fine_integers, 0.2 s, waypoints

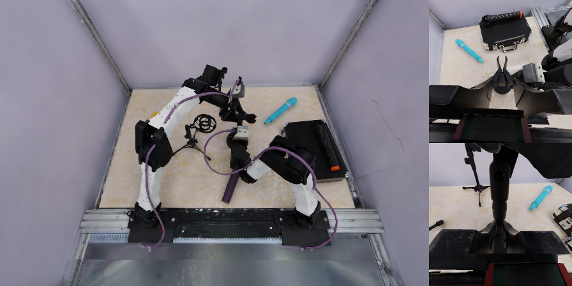R 377 -64 87, 99 -11 -3, -11 -99 1, 17. L 380 -60 219, -17 -88 -44, -98 19 0, 50. Camera -109 18 862, 49 4 -87, 1 -100 -4
37656,-6412,8725,21952,-1009,21258,1655,38000,-6026,21933,13635,-16406,8506,5031

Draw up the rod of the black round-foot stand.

37508,-6069,8763,21978,-713,21303,0,37907,-5990,22042,13619,-16422,8442,1368
